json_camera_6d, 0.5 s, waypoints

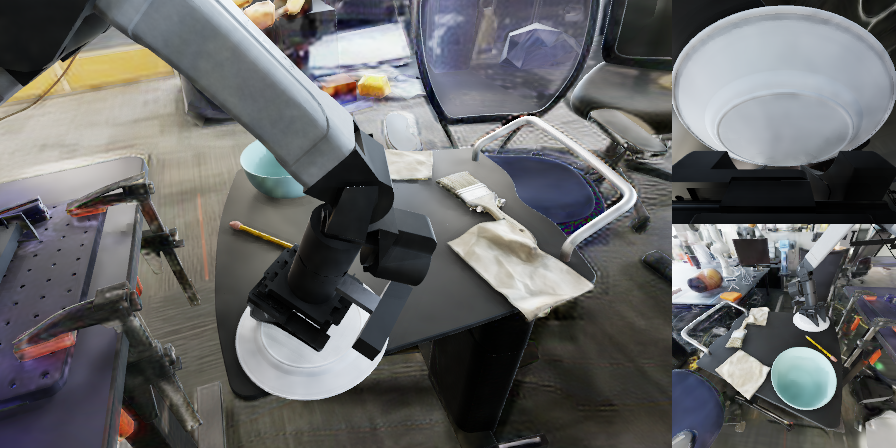R -88 97 528, -29 62 73, -47 57 -67, 50. Camera 422, -7 -78 -62
{"arm": {"position": [-0.088, 0.097, 0.528], "rotation": [0.836, 0.533, -0.129, -0.469, 0.571, -0.674], "gripper": 0.050}}

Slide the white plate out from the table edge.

{"arm": {"position": [-0.064, 0.108, 0.517], "rotation": [0.850, 0.504, -0.157, -0.464, 0.573, -0.675], "gripper": 0.050}}
